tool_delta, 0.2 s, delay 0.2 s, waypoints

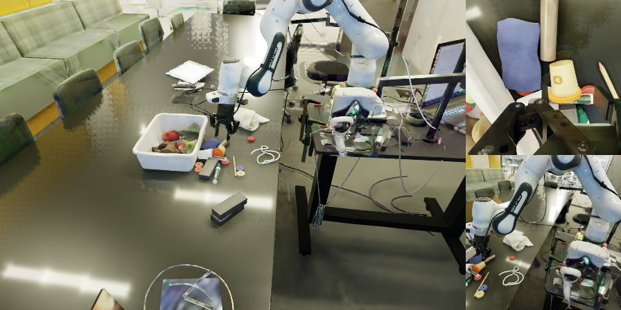R -46 735 1189, -13 99 -9, 88 7 -47, 57. Camera 833, 0 58 82, 100 0 0

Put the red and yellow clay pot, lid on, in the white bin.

R494502524500500501500
